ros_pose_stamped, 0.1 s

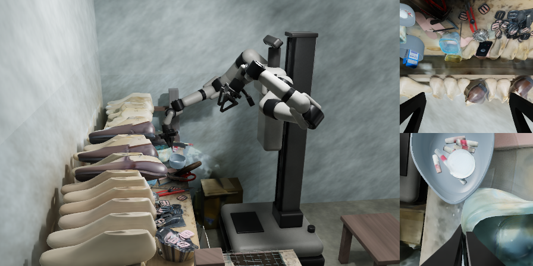R 491 -115 71, -14 29 -95, 98 19 -9, 3. L 276 247 407, 57 -3 -82, 2 100 -2, 89. Camera 512 1806 859, -9 -94 -34, -100 9 0
right_pose: {position: {x: 0.4910, y: -0.1147, z: 0.0706}, orientation: {x: -0.633, y: -0.757, z: -0.065, w: 0.149}}
right_gripper: {position: 0.0028}
left_pose: {position: {x: 0.2757, y: 0.2470, z: 0.4065}, orientation: {x: 0.007, y: 0.954, z: -0.015, w: 0.300}}
left_gripper: {position: 0.0892}

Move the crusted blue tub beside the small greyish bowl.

right_pose: {position: {x: 0.4948, y: -0.1146, z: 0.0709}, orientation: {x: -0.633, y: -0.757, z: -0.071, w: 0.144}}
right_gripper: {position: 0.0000}
